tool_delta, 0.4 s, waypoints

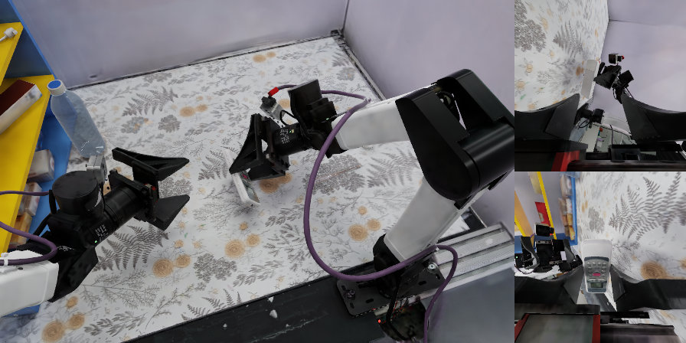R -33 616 435, -87 49 5, 49 85 22, 55. L -144 554 370, 51 28 81, 10 -96 27, 84. Camera 702, 0 82 57, 100 0 0

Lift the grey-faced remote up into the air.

R521476494513527536485 L490498512492496484500
